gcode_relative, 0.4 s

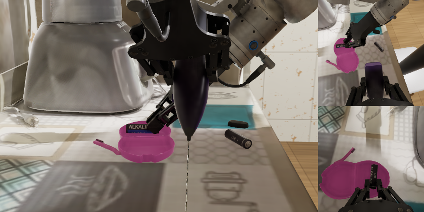R 452 -39 19, 70 11 -71, 16 -99 0, 13. L 400 119 125, -18 -72 -67, -98 13 12, 35. Camera 395 535 208, 8 -96 -27, -100 -8 -1

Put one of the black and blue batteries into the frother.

T1 G91 G1 X0.0 Y0.0 Z0.0 A0.0 B0.0 C0.0 S0.0
T2 G91 G1 X0.3 Y-2.1 Z3.0 A-1.4 B0.9 C1.2 S0.0
